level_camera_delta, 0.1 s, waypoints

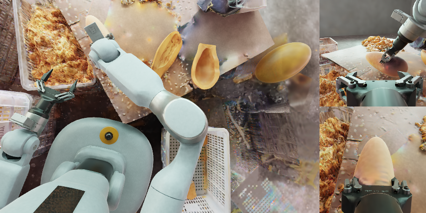R -168 798 347, -23 83 51, 86 -8 51, 66. L -293 717 160, 38 25 89, 92 -1 -38, 102. Camera 1162, 14 99 4, 99 -14 0

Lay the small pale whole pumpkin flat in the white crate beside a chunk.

R515460494505500501461 L500500500
